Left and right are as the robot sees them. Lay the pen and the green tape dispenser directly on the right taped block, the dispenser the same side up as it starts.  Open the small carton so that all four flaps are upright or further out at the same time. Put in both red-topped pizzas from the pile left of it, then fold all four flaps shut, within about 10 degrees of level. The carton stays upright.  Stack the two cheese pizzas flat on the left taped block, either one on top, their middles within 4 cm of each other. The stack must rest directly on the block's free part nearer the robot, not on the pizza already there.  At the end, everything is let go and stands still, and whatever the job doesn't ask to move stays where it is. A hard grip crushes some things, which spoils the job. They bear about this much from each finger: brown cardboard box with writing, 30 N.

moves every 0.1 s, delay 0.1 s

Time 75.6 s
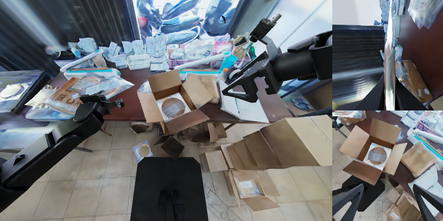C560 R549556305459582540570501572100e640525255 L427585325486524596504597476012e377567225

L501454503500504502490
L502453502500504502490
L508455500500504501490
L512456498500503502490
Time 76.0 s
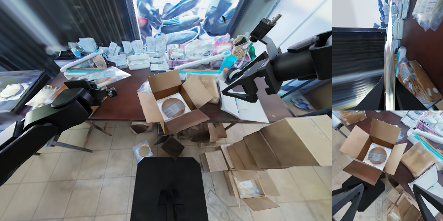C560 R549556305459582540570501572100e640525255 L428569326490528595504596472012e373559231

L521463495499505501490
L527466493499507502490
L532477490498507502490
L536483489498507501490
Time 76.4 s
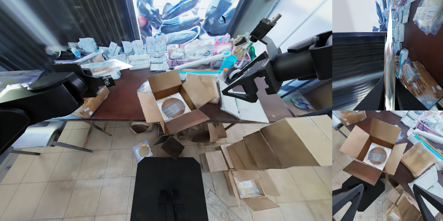C560 R549556305459582540570501572100e640525255 L435556325493531595500595469012e374557240

L542494487496508499490
L542494488498508499490
L541496487497508499490
L541496486497507500490
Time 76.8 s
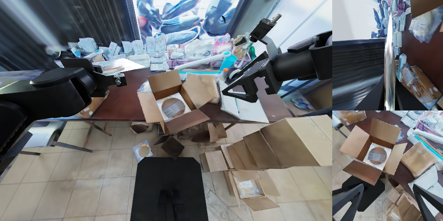C560 R549556305459582540570501572100e640525255 L450555321500537593499593463012e380561253

L540496487498507500490
L542497486498508500490
L540498486497507500490
L537515485497509503490
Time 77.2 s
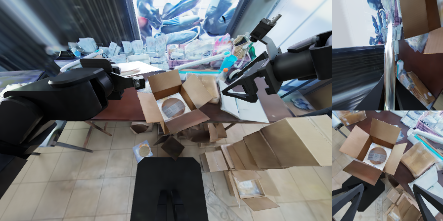C560 R549556307458580543570498571100e640525255 L465553317506537593496593463012e387560268

R502499494495500499500 L523515487494505501490e498441534
R501491499e500498498 L511506491495502500490e490434529
R501493502e500498497 L490490500502499507490e485442515
R499497501 L488494499501499506490
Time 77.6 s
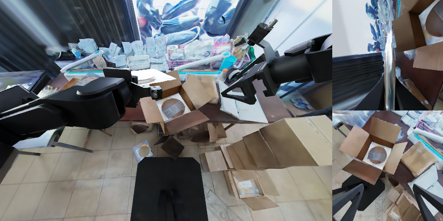C560 R550557305459582540570500572100e640526255 L473557315512540591497592460012e389551277

R499500498e500492499 L497501493496500501490e497494493
R498495501e500489500 L498489496e496477501
R500497500e500494499 L511506492497502500490e507488509
R500496499e500492499 L511508491497504503490e508489508
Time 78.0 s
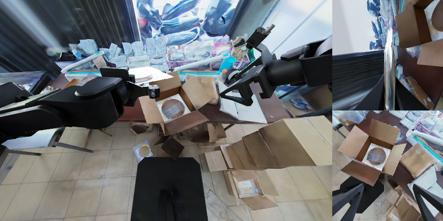C560 R549558308458582540569500572100e639526258 L472558317510542590496591458012e387545281

R500494501 L505502496
R500499501 L502499497499499501490
L501496498e503498495
R503499496496501499500e500490497 L501494495496501502490e501495494
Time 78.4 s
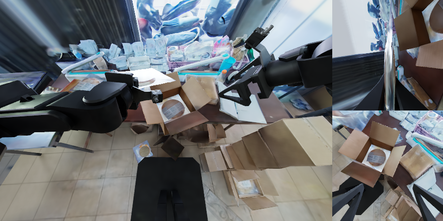C560 R548561309458581541569499572100e639526258 L473560317510539591494592461012e388543283

R503488499e500486497 L500485496496500500490e500487495
R501487501e500485499 L499477498e498475500
R501487501e499488499 L514497494497502499490e511496503
R500484502e499485500 L514501493497502500490e511501502
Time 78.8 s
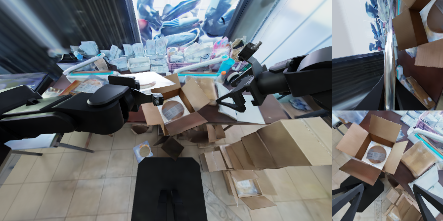C560 R552566305459582540570500571100e642531253 L477562314511539591494592461012e392549280

R499485502e499484501 L510503492495502501490e508500498
R499490501e499485501 L499494495497500501490e500489495
R499492500e499485501 L497489497e499485496
R500494500e499485501 L497489497e499485496
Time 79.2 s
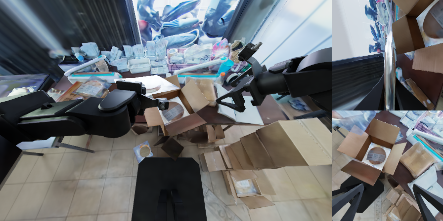C560 R549563302459581542570499571100e639528249 L477563310514542590493591459012e392550278

R500495500e499485501 L498489497e499486495
R500496500e499487501 L498487497e498489495
R500496499e499491500 L512505494496501501490e512507497
R500494499e499490500 L512504495496501500490e512506498
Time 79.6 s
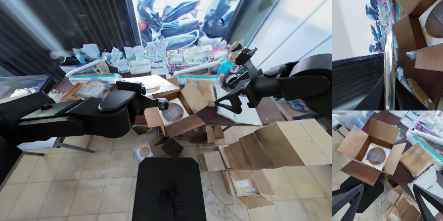C560 R550569306459581541570499572100e641531255 L479566314513541590493591459012e394553281

R499494500e499489501 L509501494495501500490e508500498
R499494502 L498491497e499489495
R500496500e499489502 L497489497e498496492
R499496499e499489502 L512494494496502501490e514524484
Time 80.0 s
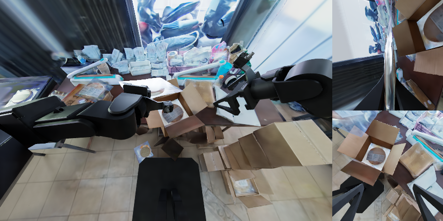C560 R554573306459581541570499571100e644534253 L485570313513542590492591459012e403565278

R499496499 L528503492493504500490e533550479
R499498500 L538511493491506496490e549561477
L521510497493502497490e530533484
R499503500 L503506500496499499490
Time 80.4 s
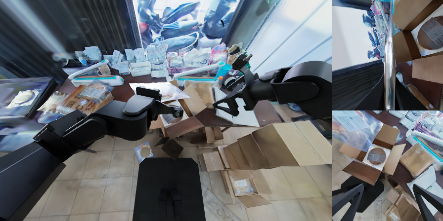C560 R551572306459581541570499572100e641532254 L493571311521547586490588454012e410579273

R499504500 L497505498
R499504500 L497507497
R499503499 L497508496
R499502499 L498509495497499501490
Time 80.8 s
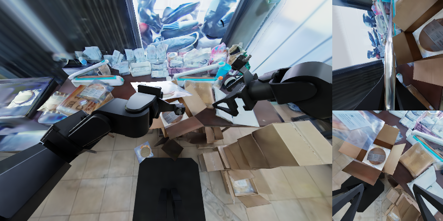C560 R551573306459582540570500572100e641533254 L492572311520547586489588454012e412581272

L499505497e498498498
Le498495502
hold
L499498501
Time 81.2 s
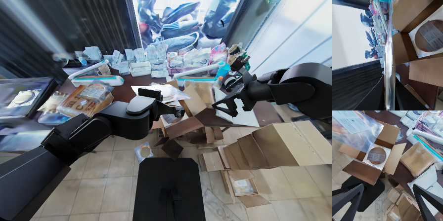C560 R551573306459582540570500572100e641533254 L492574310520549585490587452012e412582270

L499498501
L499498501
L500498501
L500498501
L499498500e498494502
